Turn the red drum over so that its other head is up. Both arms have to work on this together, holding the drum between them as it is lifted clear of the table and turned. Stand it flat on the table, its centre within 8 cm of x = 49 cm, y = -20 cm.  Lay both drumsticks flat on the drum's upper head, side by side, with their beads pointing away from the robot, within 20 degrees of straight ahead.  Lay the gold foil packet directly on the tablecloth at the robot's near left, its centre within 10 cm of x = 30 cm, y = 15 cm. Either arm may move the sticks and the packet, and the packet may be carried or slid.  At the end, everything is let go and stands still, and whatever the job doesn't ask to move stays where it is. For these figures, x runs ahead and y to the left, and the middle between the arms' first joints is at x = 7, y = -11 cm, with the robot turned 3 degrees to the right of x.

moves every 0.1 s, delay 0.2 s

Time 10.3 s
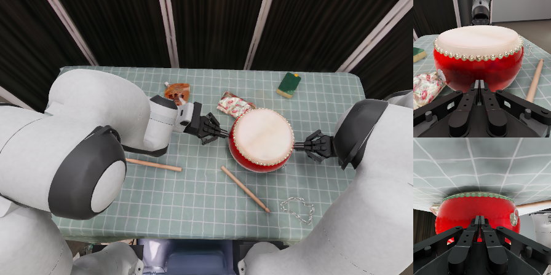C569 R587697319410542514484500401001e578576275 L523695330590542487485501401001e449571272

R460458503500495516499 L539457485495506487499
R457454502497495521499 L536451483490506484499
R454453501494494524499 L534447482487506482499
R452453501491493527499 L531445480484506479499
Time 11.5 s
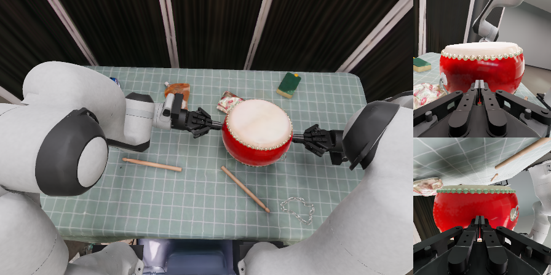C569 R578678321401510511486470406001e583578275 L516680332599510486490472404001e440573276

R451477504476491517499 L525465471473504490499
R449480503474490514499 L524465472471505492499
R447483502473489512499 L523465473471505493499
R445484500473489511499 L522463473471505494499
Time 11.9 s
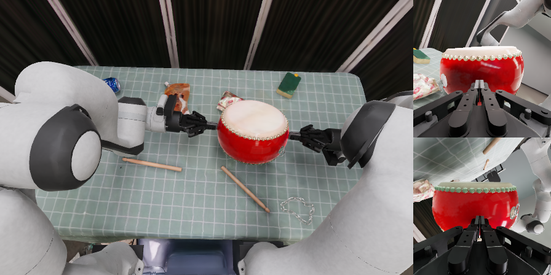C569 R574675322401501511490448415001e583580276 L511678331599503489492450414001e438573277

R443484499473489511499 L521462472471506494499
R442483498473489510499 L521460471471506494499
R442483497472489510499 L521458470471507494499
R442482496472490509499 L521457469472507494499
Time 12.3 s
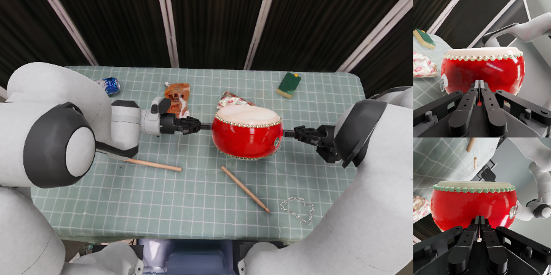C569 R569674324400500507496423436001e580580278 L505679331600502494497424435001e435573277

R441481495472490509499 L521456468472508494499
R441481495472490509499 L522456467472508493499
R440481495472490508499 L522457465472509493499
R440481495472490508499 L522459464472510493499
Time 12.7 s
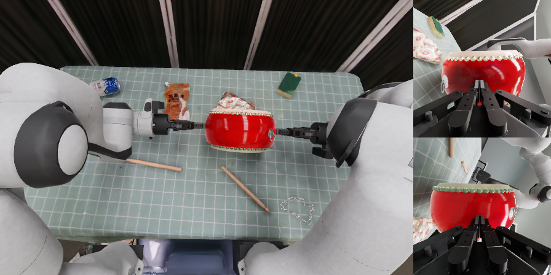C569 R564674325400499504499409458001e578580278 L500678332600501498500410457001e433572276

R440482495472490507499 L523460463472510494499
R440483496472490506499 L523461463472510494499
R440484496472491506499 L524462463472510493499
R441485496472491506499 L525463462472511493499
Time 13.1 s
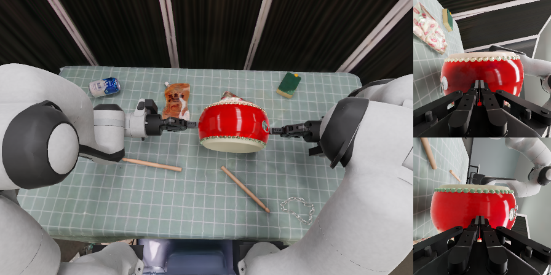C569 R558673325400498500502401486001e575579279 L494677331600500501500401485001e430571275

R441487495472490505499 L525465463472511493499
R441488495472490505499 L526466464472511493499
R440489494472490505499 L526466465472510492499
R440488494472490505499 L526466466472510492499
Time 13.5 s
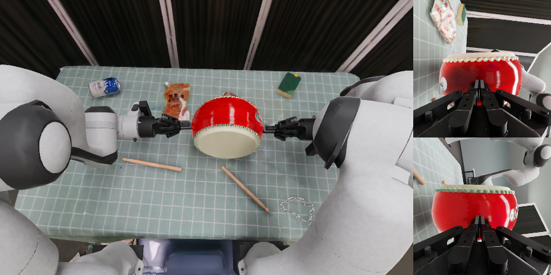C569 R553673326400498498502401516001e572578279 L489677330600500503500401515001e428570274

R439488493472490505499 L526466466472510492499
R439489492472489505499 L527466467472510492499
R439489492472489505499 L527466467472510492499
R439488492472489505499 L527467467472510492499
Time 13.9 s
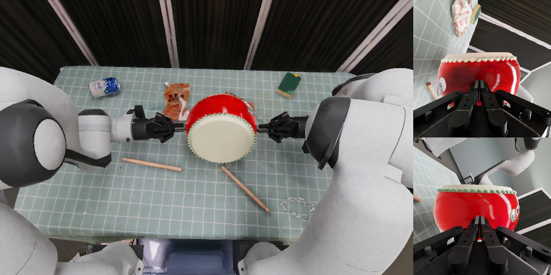C569 R547674327400499495499412547001e568578280 L483677329600500506497411546001e426570274

R438488492472490505499 L527467467472511491499
R438488492472490505499 L528468467472511491499
R438488492471490505499 L528469468472511491499
R438488492471490504499 L529470468472510491499
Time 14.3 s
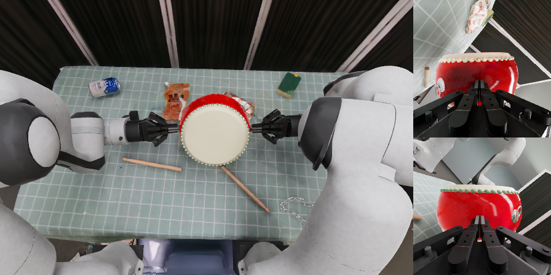C569 R542674328400499493496427568001e566578281 L478677329600500508494426567001e424570274

R439488492471490504499 L530471467472510492499
R440491493473491502499 L532474466474510494499
R442493493475493500499 L534476466476509495499
R444498492479495497499 L537480467479508499499
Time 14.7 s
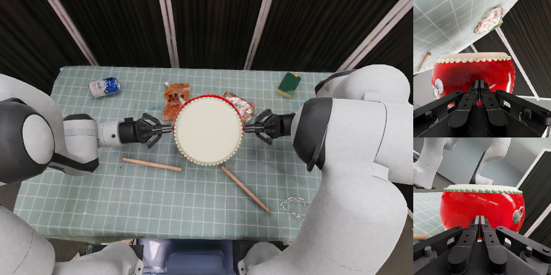C569 R536675328401500489491453588001e563578281 L472678329599500512490452587001e422569273

R446501492482496494499 L540482467481508502499
R448502491485497491499 L542483468482507505499
R449501490486497490499 L544483468483507506499
R449499490486497490499 L545483469483508507499
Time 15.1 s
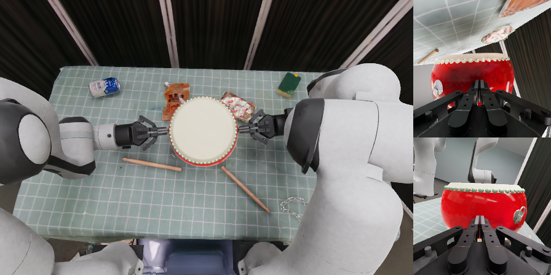C569 R532681329401509490488473596001e560577280 L469683328598509515488472595001e422568272

R449497489486496490499 L546483471483508507499
R450497488487495491499 L547483472483508506499
R450499488487494491499 L547483472484509504499
R453499487489494494499 L548482471487510501499
